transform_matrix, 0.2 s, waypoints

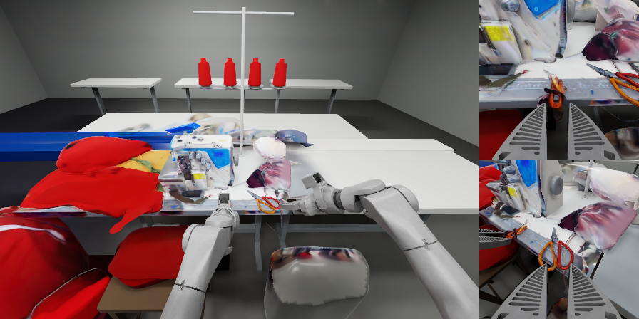R 605 -178 82, 60 44 -67, 59 -81 0, 38. L 610 62 16, 77 -2 -64, -2 -100 0, 39. Base. Camera 48 24 651, 84 -2 -54, -1 -100 1
right matrix: 0.541 0.591 0.598 0.605 0.395 -0.806 0.440 -0.178 0.742 -0.002 -0.670 0.082; gripper: 0.038
left matrix: 0.643 -0.022 0.765 0.610 -0.016 -1.000 -0.016 0.062 0.765 -0.002 -0.644 0.016; gripper: 0.039
base: 0.000 0.000 0.000

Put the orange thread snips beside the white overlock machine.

right matrix: 0.540 0.592 0.597 0.605 0.395 -0.806 0.442 -0.178 0.743 -0.003 -0.669 0.082; gripper: 0.039
left matrix: 0.648 -0.023 0.761 0.608 -0.013 -1.000 -0.020 0.060 0.762 0.003 -0.648 0.014; gripper: 0.038
base: 0.000 0.000 0.001
